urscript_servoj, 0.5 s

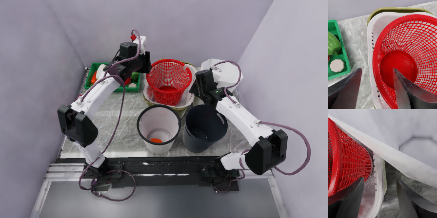R joints 23 80 68 -30 27 40, 373 -199 229, 79 -14 -59, -34 -91 -25, 55. L joints -26 103 101 -25 -2 -10, 476 83 306, 82 -35 -45, -32 -94 14, 53. Camera -124 6 864, 51 -2 -86, -1 -100 2
servoj([0.4047, 1.4013, 1.1879, -0.5216, 0.4714, 0.6935]) # right
rq_move(100) # right
servoj([-0.4545, 1.7958, 1.7605, -0.4290, -0.0380, -0.1694]) # left
rq_move(105) # left

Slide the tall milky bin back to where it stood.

servoj([0.4827, 1.3550, 1.2759, -0.6798, 0.5256, 0.7566]) # right
servoj([-0.4545, 1.7958, 1.7605, -0.4290, -0.0381, -0.1665]) # left
rq_move(102) # left
